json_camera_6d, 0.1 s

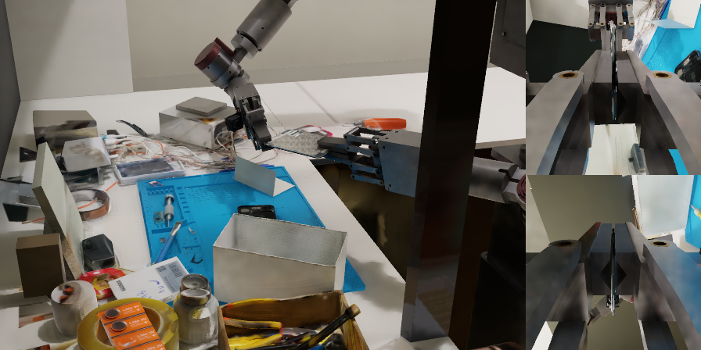R 4 -59 1127, 17 40 -90, 21 87 43, 2. L 105 -43 1044, -66 -18 73, 22 88 41, 3. Camera 561, 0 -91 -42
{"right": {"position": [0.004, -0.059, 1.127], "rotation": [-0.961, 0.268, -0.065, 0.215, 0.875, 0.435], "gripper": 0.002}, "left": {"position": [0.105, -0.043, 1.044], "rotation": [0.719, -0.437, 0.541, 0.223, 0.882, 0.415], "gripper": 0.003}}

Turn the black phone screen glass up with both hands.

{"right": {"position": [0.004, -0.059, 1.127], "rotation": [-0.961, 0.269, -0.065, 0.215, 0.875, 0.435], "gripper": 0.000}, "left": {"position": [0.105, -0.043, 1.044], "rotation": [0.719, -0.434, 0.543, 0.222, 0.884, 0.412], "gripper": 0.000}}
